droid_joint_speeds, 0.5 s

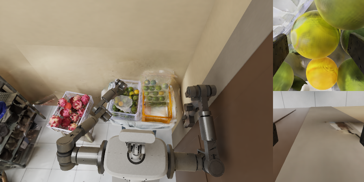R joints 23 98 -88 -101 0 -9 100, 417 -437 140, 4 -1 -100, 100 -3 4, 94. L joints -143 -105 125 -37 -13 90 -73, 671 237 76, 6 10 -99, 64 -77 -4, 67. Camera -172 -4 1447, 57 3 -82, 6 -100 1

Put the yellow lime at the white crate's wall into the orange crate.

[0.00, 0.00, 0.00, 0.00, 0.00, 0.00, 0.00, 0.00, 0.02, -0.09, 0.12, 0.18, 0.13, -0.02, -0.49, 0.30]
